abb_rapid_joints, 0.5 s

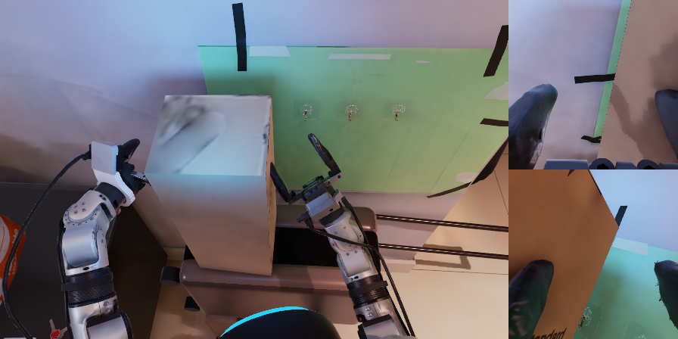R joints -16 -15 -3 4 -2 -32 11, 363 -128 413, 74 33 58, 11 -92 39, 76. L joints -56 34 -3 26 -31 38 -38, 463 113 396, 75 -63 -17, -63 -77 8, 75. Camera 3 4 946, 55 -9 -83, -26 -96 -6
T_ROB_R: MoveAbsJ [-15.7,-15.0,-2.7,3.9,-2.3,-31.7,10.9], vmax, fine, tool0;
T_ROB_R: g_MoveTo 76.3;
T_ROB_L: MoveAbsJ [-55.7,33.7,-3.0,26.4,-30.7,37.9,-37.8], vmax, fine, tool0;
T_ROB_L: g_MoveTo 74.9;

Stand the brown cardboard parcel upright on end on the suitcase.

T_ROB_R: MoveAbsJ [-15.4,-15.2,-2.4,4.7,-2.1,-31.7,12.4], vmax, fine, tool0;
T_ROB_R: g_MoveTo 79.4;
T_ROB_L: MoveAbsJ [-54.6,34.4,-3.5,25.0,-30.9,39.9,-39.2], vmax, fine, tool0;
T_ROB_L: g_MoveTo 78.9;
